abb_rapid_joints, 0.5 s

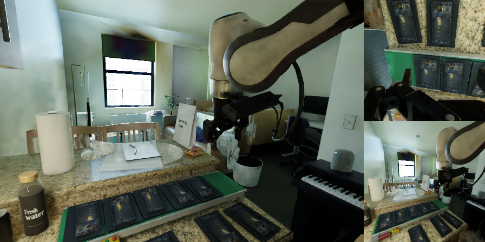R joints 0 -37 24 -155 -6 126 27, 365 92 371, 18 -27 -95, 6 96 -26, 89. Camera -20 470 547, 85 -48 -20, -48 -87 4
MoveAbsJ [-0.2,-36.8,23.7,-155.0,-5.5,126.5,26.5], vmax, fine, tool0;
g_MoveTo 88.6;

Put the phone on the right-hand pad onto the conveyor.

MoveAbsJ [-5.0,-29.2,-3.1,-149.8,-4.5,124.9,-7.3], vmax, fine, tool0;
